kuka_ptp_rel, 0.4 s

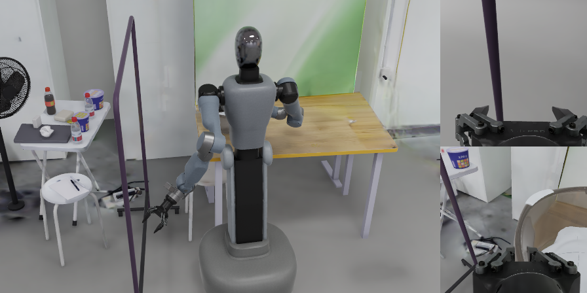R joints -25 71 -38 112 71 -38 59, 479 128 136, 69 41 -60, 51 -86 0, 20. L joints 138 -85 -52 -101 -94 -40 -41, -326 571 -50, -41 71 -57, 86 50 0, 102. Camera -2485 587 1732, 84 -15 -52, -17 -98 0

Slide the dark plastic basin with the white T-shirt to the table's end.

R: PTP_REL {A1 1.64, A2 0.08, A3 -1.60, A4 -0.49, A5 1.44, A6 1.39, A7 0.86}
R: GRIP(0.0)
L: GRIP(103.2)
